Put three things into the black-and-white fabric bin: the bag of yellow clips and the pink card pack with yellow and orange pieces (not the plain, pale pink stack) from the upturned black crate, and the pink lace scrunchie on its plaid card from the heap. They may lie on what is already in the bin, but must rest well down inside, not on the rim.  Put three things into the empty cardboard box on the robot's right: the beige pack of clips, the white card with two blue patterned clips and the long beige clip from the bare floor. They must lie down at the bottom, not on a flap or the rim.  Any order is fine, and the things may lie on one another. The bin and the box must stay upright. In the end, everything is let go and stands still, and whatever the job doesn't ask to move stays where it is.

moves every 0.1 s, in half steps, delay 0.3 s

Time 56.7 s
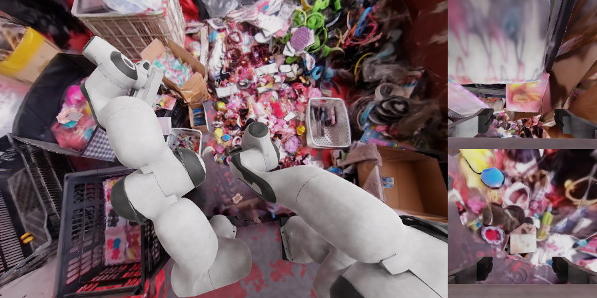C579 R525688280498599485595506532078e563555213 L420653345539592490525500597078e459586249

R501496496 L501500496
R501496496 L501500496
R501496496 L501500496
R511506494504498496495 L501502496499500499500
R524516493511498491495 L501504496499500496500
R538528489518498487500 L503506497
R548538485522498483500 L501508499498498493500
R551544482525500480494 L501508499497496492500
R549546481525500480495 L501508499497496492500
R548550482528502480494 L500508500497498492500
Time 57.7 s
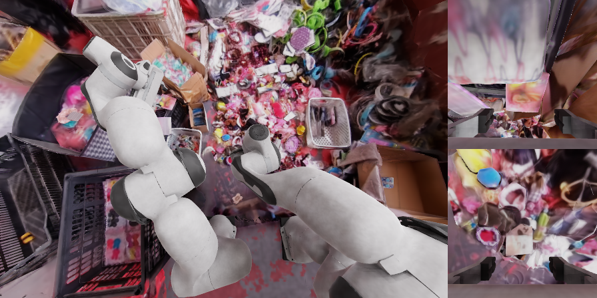C579 R527689281501600490594502534070e563555212 L421654345539591490525500597078e459587249

R545552485527502481494 L499506501497498492500
R535552487521502484494 L499506504498498493500
R525550491514502488494 L497504506498498493500
R514548497510502493494 L497504506498498493500
R508548500506502494494 L497502506498498493500
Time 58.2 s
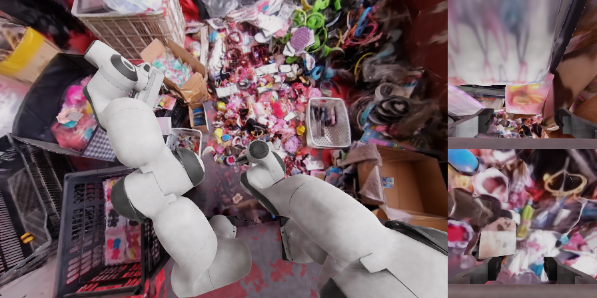C579 R537697278513599507593485534050e559556211 L421656345543590490523500597078e458588249

R506540500504502496494 L499500504
R503536500503502497494 L499498504
R499530501503502497494 L499496504
R496528501501504499494 L500496503
R496524501501504499494 L497498503
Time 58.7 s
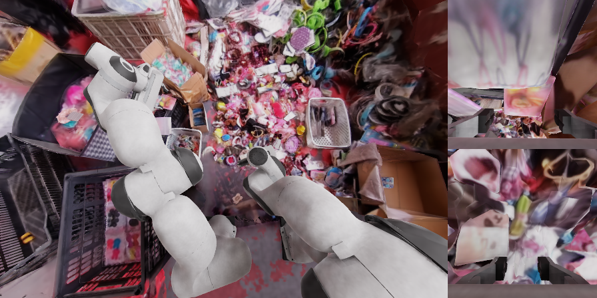C579 R539702277516598510592482534028e554559212 L421657345545589490521500598078e457590249

R496520504501504499494
R490518502503504500494
R486516500503504500494
R482516496501504499495
R479516493501504499494
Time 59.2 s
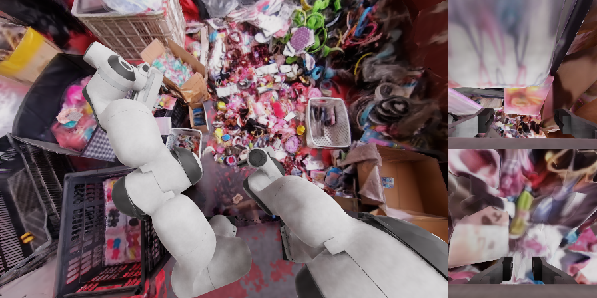C579 R539704277516598511592481534008e553560213 L420656346546588490522500598078e456591250

R476516493501504499495
R474514492
R474514492
R474514492
R481516493
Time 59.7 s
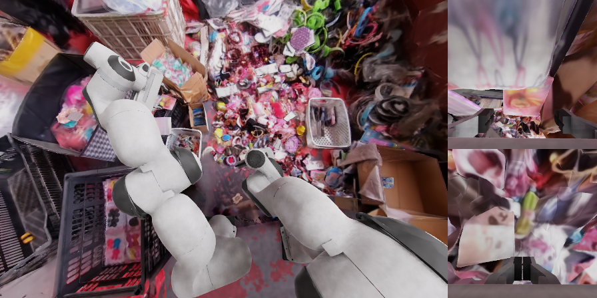C579 R536704276515598511592482534000e552561212 L420657346546588490522500598078e456592250

R487516496
R494498500
R496480504
R487462504493514504540
R476446505486526512540
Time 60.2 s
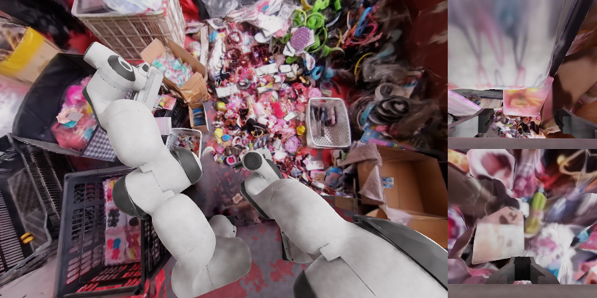C579 R534704274515598512592482534000e552560211 L420657346546588490522500598078e456592250

R459430505478540523540
R446422507471552533540
R446424507472550534530
R451432508474544533516
R465450505479532524500
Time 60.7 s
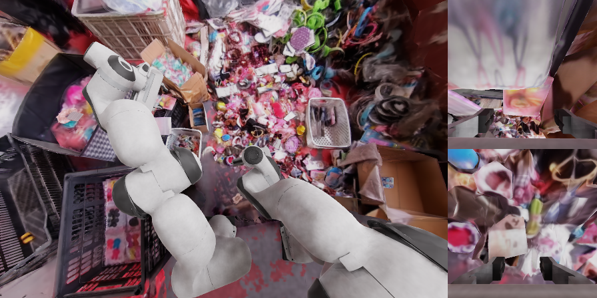C579 R530697275509599504597490521053e557557210 L420657346546588490522500598078e456592250

R475466500482522516500
R484484499489512509500
R491494497492506503500
R496500496494502500500
hold
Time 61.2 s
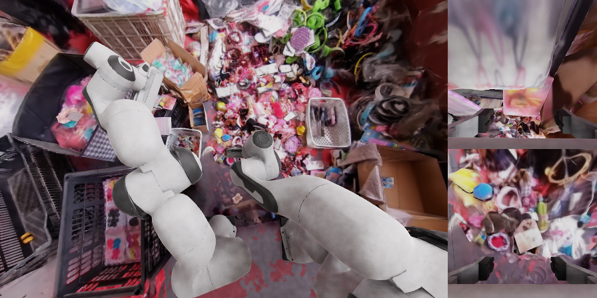C579 R522686277490599492599510496075e565553209 L420657346546588490522500598078e456592250

hold
hold
hold
hold
hold
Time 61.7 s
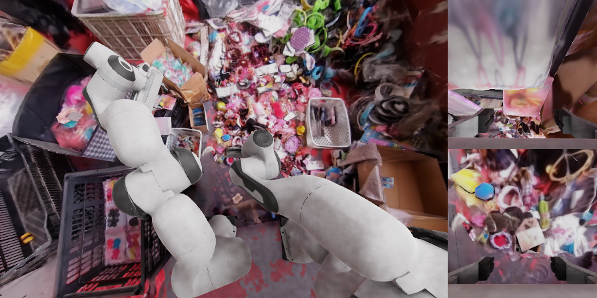C579 R521686276490599491599510496075e565553209 L420657346546588490522500598078e456592250

hold
hold
hold
hold
R503520497500506500500
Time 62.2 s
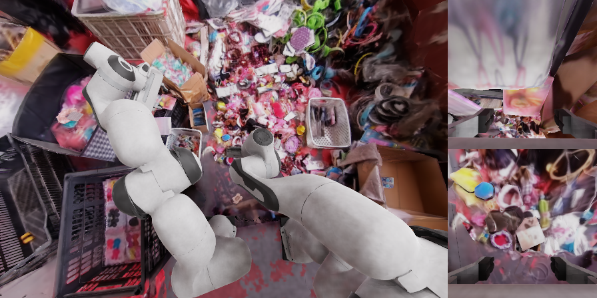C579 R521686276490599489599510496075e566553210 L420656346546588490521500598078e456592250

R506536491499512499500
R508564483497520500500
R511586480499526499500
R511588483501524499500
R513582487501520499500
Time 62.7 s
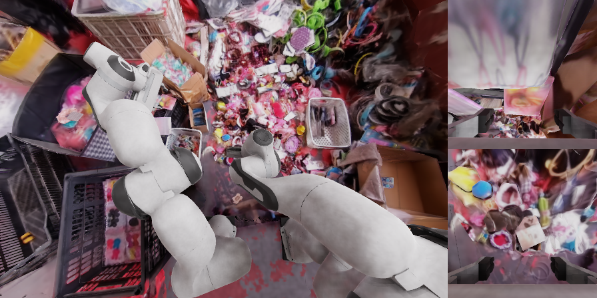C579 R521688275489599488599510491075e564554211 L421656345547588489521500598078e456591250

R511568494503512497500
R508556500504506499500
R504540507
R502528510
R502522513
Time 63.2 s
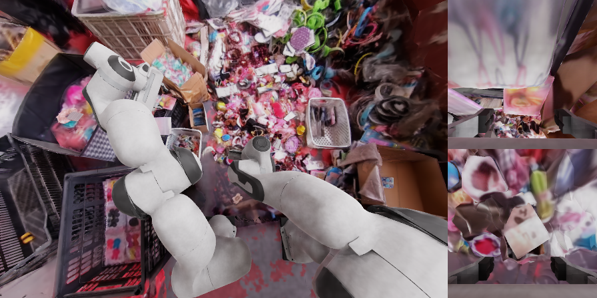C579 R523701271489599487597508479075e559559216 L421656346547588489522500598078e456591250

R502520513506498503500
R503516511506498503500
R506514511506496503500
R500512514506496500500
R497510517506496500500
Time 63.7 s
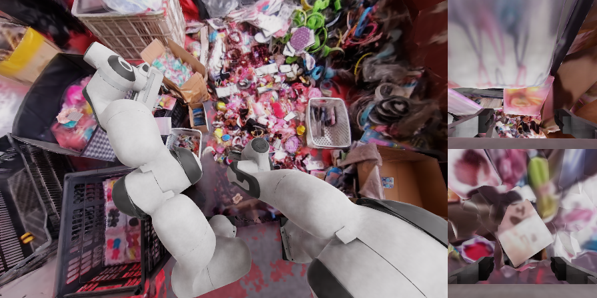C579 R522704271489598487597508477075e557561218 L421656346547588489522500598078e456591250

R492510517506496500500
R490510516506496500500
R487510513
R485510510
R485508507
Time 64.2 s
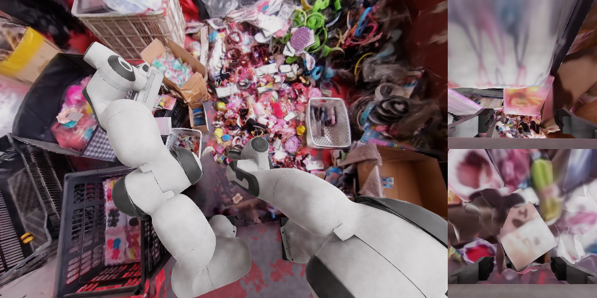C579 R521705273488598487597509478075e557562219 L421656346547588489522500598078e456591250

R483508506
R483508506
R482508505
R487508504
R493508504
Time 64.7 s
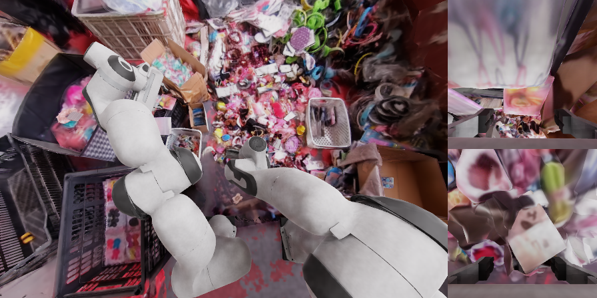C579 R518704274487598488597510479075e556562220 L421656346547588489522500598078e456591250

R497508503
R500508503
R501508504
R501506504
R501504504
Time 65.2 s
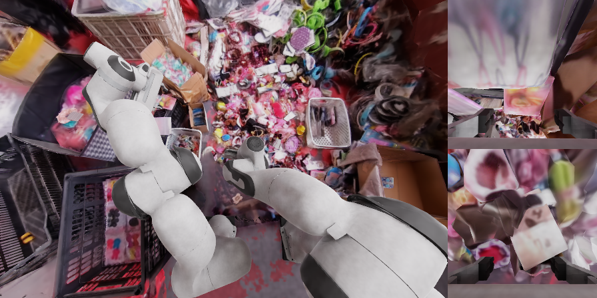C579 R517705274487599488597510479075e555563219 L421656345546588489521500598078e456591250

R501500504
hold
hold
hold
hold
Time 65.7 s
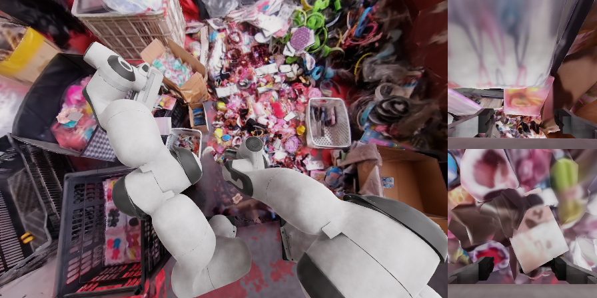C579 R517706274489599489597509479075e554563220 L421656345546588489521500598078e456591250

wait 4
R496500499
R489500500
R484500502
R479500505
R477500506
R477502506
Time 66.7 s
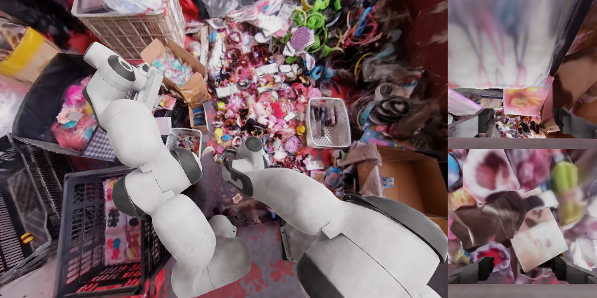C579 R516705274489599489597509479075e554564219 L421656346546588490521500598078e456591250

R479504507
R479504507
R479504510
R479504510
R479502510
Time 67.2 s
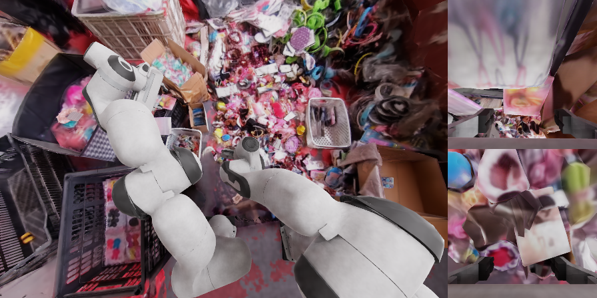C579 R513705275488599490597509479075e553564219 L421656346546588490521500598078e456591250

R479502510
R485502507
R489502506
R497486503
R501470499
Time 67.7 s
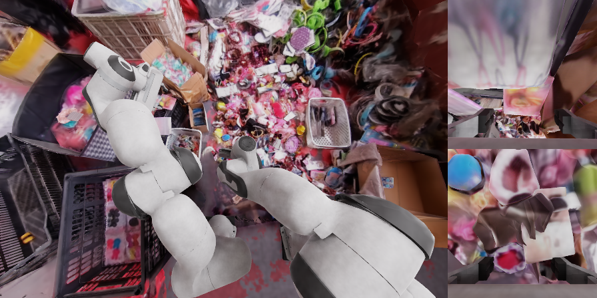C579 R509705277488599491597510479075e551565219 L421656346546588490521500598078e456591250

R516456507496494501500
R530442512496488501500
R547442520496480501500
R560444524497474503500
R557456519497476503500
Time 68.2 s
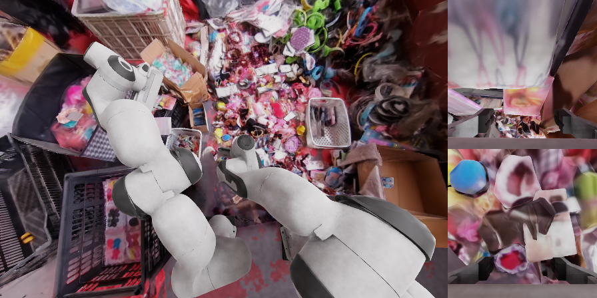C579 R510702279489599491598509481075e552564219 L421656346546588490521500598078e456591250

R551466510496478504500
R535476498494484503500
R522482488494488503500
R512486484494492503500
R511488483494494503500
